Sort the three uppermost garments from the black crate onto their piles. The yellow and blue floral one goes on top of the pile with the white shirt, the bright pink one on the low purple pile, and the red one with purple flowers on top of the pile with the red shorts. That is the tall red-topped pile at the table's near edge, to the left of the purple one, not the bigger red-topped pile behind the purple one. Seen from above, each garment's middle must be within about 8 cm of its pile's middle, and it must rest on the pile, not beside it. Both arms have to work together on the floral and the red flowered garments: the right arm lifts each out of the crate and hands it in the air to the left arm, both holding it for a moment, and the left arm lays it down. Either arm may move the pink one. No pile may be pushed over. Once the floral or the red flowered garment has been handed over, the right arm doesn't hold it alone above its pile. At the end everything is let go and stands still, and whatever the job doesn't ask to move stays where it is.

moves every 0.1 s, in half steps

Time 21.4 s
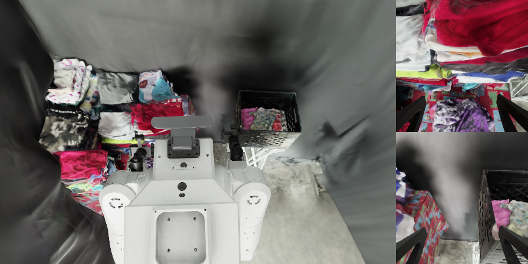C562 R553797413496533594600498505089e552790254 L427800384495562579600501506089e440783235

R505498504497500500481 L507490502500504500500
R514498505494498499481 L512480503503508500500
R521494512490498500490 L529456509504516499500
R533486518488498497500 L540440511506524501500
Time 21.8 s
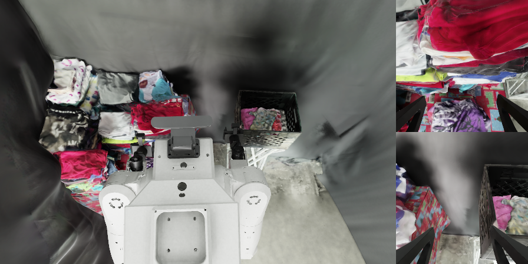C562 R555798414495539592600499506068e554791257 L431795385500561579600501499089e436784236

R546480526482496496500 L555416517510532500500
R550476531479494498500 L563404521510536500500
R561472537475496496500 L570404525510538500500
R563470538474494494500 L574406533512540499500e288488600
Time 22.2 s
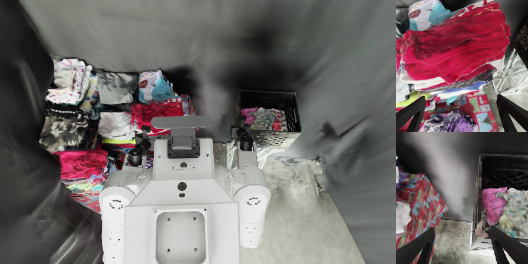C562 R563796418493553584600500509068e562794267 L442779389518556581598499479089e423786243

R563470543472494496500e734456590 L589414541508544501500e253472643
R571474543472494496500 L614412551508552501500e245462693
R587490541462492495500e863344604 L643414567506560501500e256460747
R606498547451490494500e883300632 L660416584507566502500e279456792
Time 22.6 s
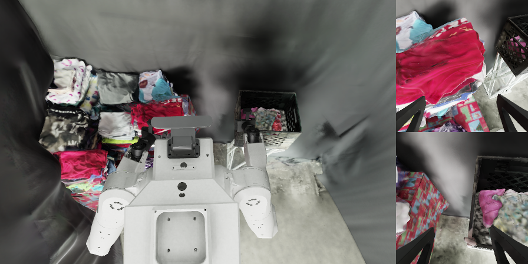C562 R569791424489560579599502512068e583792278 L454770394533552579593497463089e401786258

R641498561445484488500e897254654 L674428596505570504500e309448822
R673498572438478483500e898210673 L688436608505572506500e340440844
R703504582436474480500e890174686 L706440620502576506500e371432866
R735508591431470476500e877142698 L721442634503582508500e396420887
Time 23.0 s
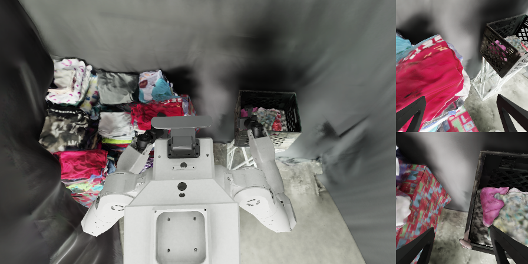C562 R571793427484565574598503519068e602784284 L468765401546549574586497448089e391786278

R765512599428468473500e855120709 L738442646503586508500e420404910
R796512608427468471500e828110719 L754442659504592509500e441386929
R827520616423466469500e792118728 L774444669504598509500e466366946
R857528623421464466500e756136736 L792444681505604511500e489346961
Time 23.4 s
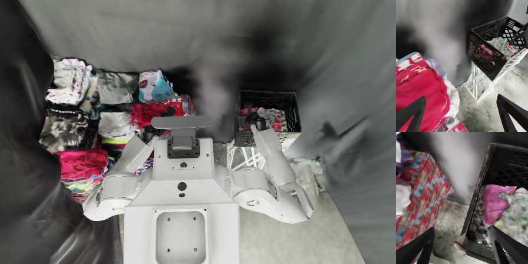C562 R572797432477572565595503530068e618773295 L481763407557547567577496437089e388785296

R882550627419466463500e713168738 L811446692505606511500e522332969
R885542618426474463500e687188715 L784452679505598514500e520330938
R889530606430482462500e661212690 L758456668505590514500e519326907
R911548609432484461500e624250687 L778458678505594516500e551316916
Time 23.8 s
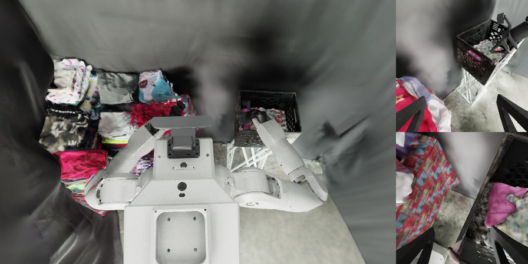C562 R572802437471578556591504541068e630761306 L492761412566546560569495428089e387782311

R904536599437490462500e599278660 L750462667505584516500e547316884
R896560595440496462500e567324649 L772464676505588516500e579308888
R886586592444500464500e539366645 L791466686507590517500e615298889
R864604586447502464500e516402637 L809466690507594517500e648292887
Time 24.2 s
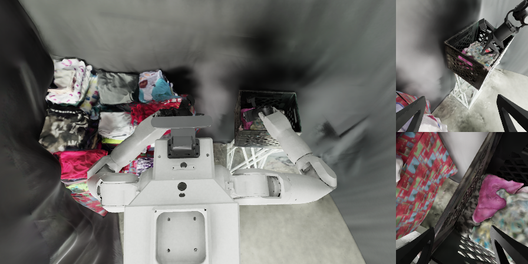C562 R585809443473586544588504546068e637748318 L507760420574545549557495418089e388777330

R840618579452504465500e495434632 L824468697507596517500e681284881
R805624572456506470500e482458625 L828470699507594517500e706280867
R766626563461506474500e470478618 L832472701510594517500e731278851
R724618552466506478500e463490609 L827472697510592517500e747282830
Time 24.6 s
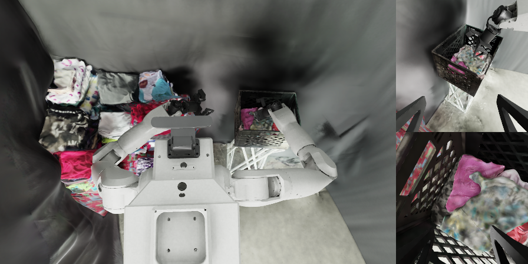C562 R607821449480592534589502546068e637744328 L521759427581545538545495411089e394770347

R683606545473506480500e459500599 L820472695510590517500e761284807
R635590536477504485500e459506587 L803472685510586517500e764294781
R593570529485502489500e462508570 L785472674513580518500e764302751
R556542526492502493500e472506550 L756472658513572518500e748318718
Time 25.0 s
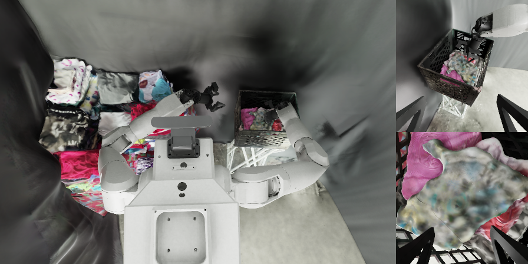C562 R626836452489597522590500544068e632745338 L539759437586545524529494405089e405761365

R521512522 L725472636513564518500e727334683
R493492515 L684472611512552516500e694354648
L643474584511542515500e656378612
L602474562510530510500e615406580
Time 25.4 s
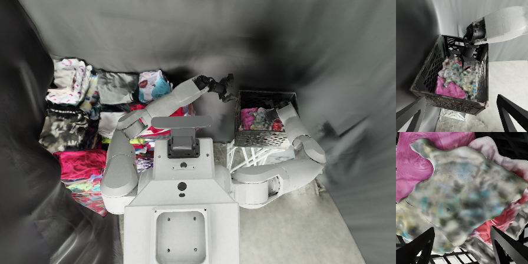C562 R627837454489597523590500544068e630745340 L559758449587548508510497401089e423748380

L565478542508518507500e575436549
R504498502 L529482523505508504500e535468521
L504492505
L489512505
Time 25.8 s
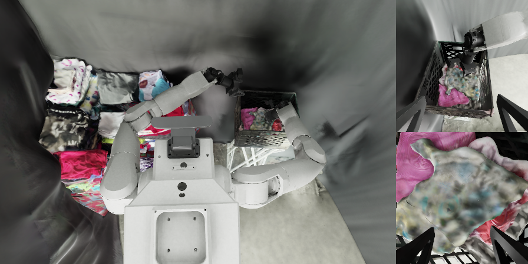C562 R627837454489597523590500544068e630745340 L567753452587550503504501400089e433740386

L489512505
L492508503
L493506500
L496504501
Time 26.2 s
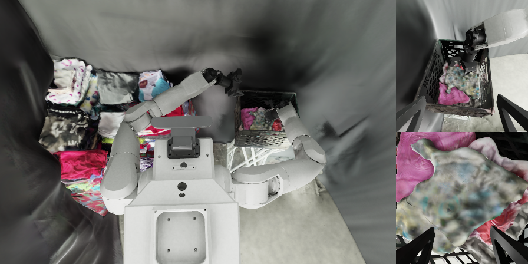C562 R627837454489597523590500544068e630745340 L566755453586550504504500400089e432741386

L497502502
hold
hold
R498506501
R498512501
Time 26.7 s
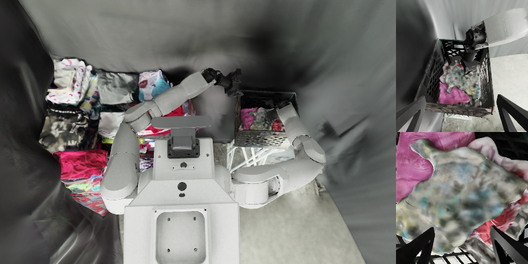C562 R627837455489597523590500544068e630745341 L565755453586550504504500400089e432741386

R496512501
R491514501
R491516501
R494514502
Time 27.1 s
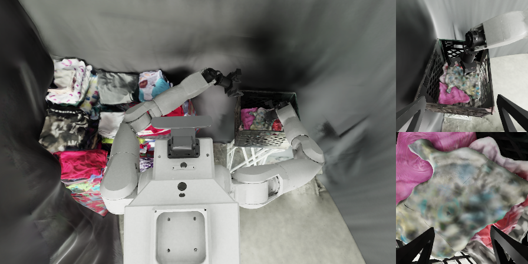C562 R626839455488597523590501544068e629746341 L565755453586550504504500400089e432741386

R496514501
R497516502e495498511
R498514501e497496512
R498510504
